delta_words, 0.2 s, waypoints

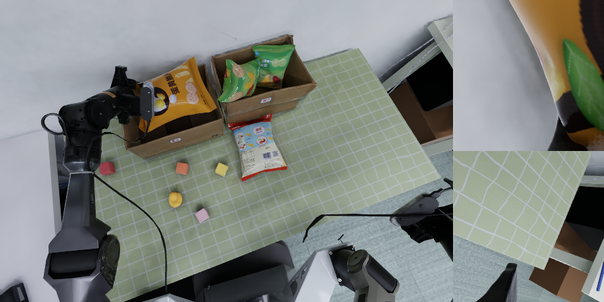R 468 508 24, 36 71 60, 43 -70 58, 99. L -258 540 323, 5 72 69, -18 69 -71, 38. Camera 763, 0 97 26, 100 0 0

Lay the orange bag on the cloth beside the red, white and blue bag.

R up 1 ccw 1 open 1 L right 4 up 47 near 13 tipaway 3 close 6
